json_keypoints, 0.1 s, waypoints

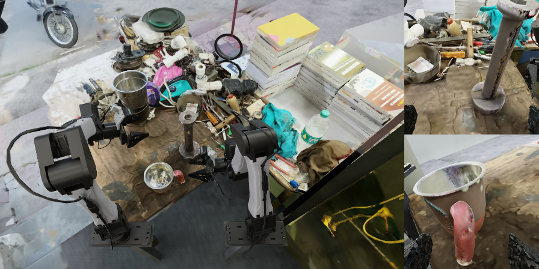R 244 -4 91, -7 99 -14, 97 3 -24, 64. L 361 184 219, 39 -87 -31, -90 -43 8, 92. Camera -141 -30 940, 54 -2 -84, -1 -100 2
{"right": {"points": [252.1, -122.1, 108.1, 203.1, -4.9, 101.5, 284.6, -2.1, 81.2]}, "left": {"points": [315.1, 288.4, 256.2, 311.1, 160.2, 223.7, 411.6, 207.7, 215.2]}}

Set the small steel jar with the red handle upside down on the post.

{"right": {"points": [243.6, -123.3, 100.9, 193.0, -6.9, 95.9, 273.3, -2.7, 74.2]}, "left": {"points": [320.8, 297.7, 272.5, 319.2, 168.0, 245.2, 420.9, 216.1, 242.6]}}
